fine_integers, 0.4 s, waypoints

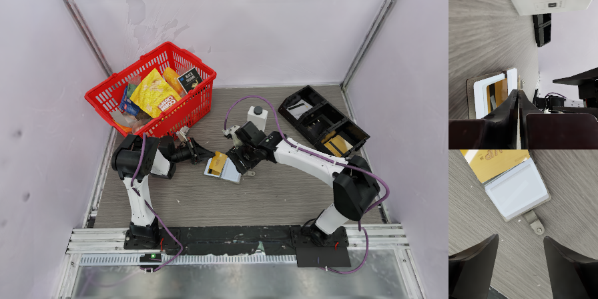R 251 -42 110, 32 37 -87, 70 -71 -4, 60. L 333 90 52, 41 -89 -19, -6 -24 97, 0. Camera -171 10 952, 50 2 -86, -1 -100 -3
25113,-4239,11010,-26322,-10561,-6627,5976,33307,8984,5164,17678,2438,4254,30

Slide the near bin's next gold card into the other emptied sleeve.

27138,-1030,8648,-21758,-15065,-7546,3982,33364,9346,4522,17865,2415,4135,0
